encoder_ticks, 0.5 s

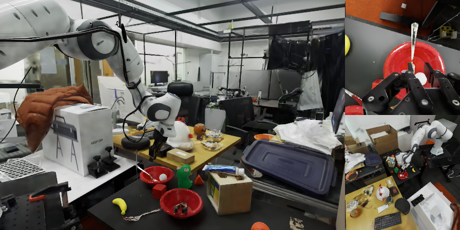R joints 14 60 5 -82 19 134 55, 622 267 140, -20 27 -94, 81 59 0, 28. Camera 168 -571 573, 55 80 -21, 82 -57 0
2208,2726,2103,1115,2265,3569,2677,28

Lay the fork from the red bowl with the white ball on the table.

2217,2813,2108,1174,2267,3599,2673,28
